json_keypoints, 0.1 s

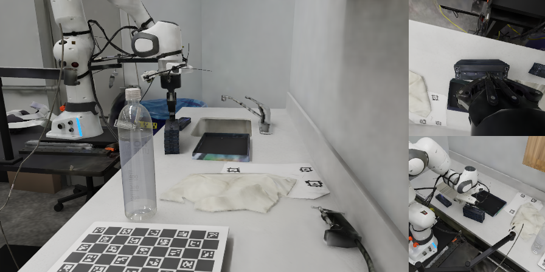R 386 -81 110, 0 0 -100, -18 98 0, 5. Camera 635 -1264 387, -10 95 -28, 99 11 -1
{"arm": {"points": [386.5, -81.0, 229.6, 388.4, -93.6, 109.7, 383.9, -69.1, 109.6]}}

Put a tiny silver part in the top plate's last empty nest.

{"arm": {"points": [389.6, -81.9, 226.4, 390.3, -92.2, 106.4, 386.6, -72.5, 106.4]}}
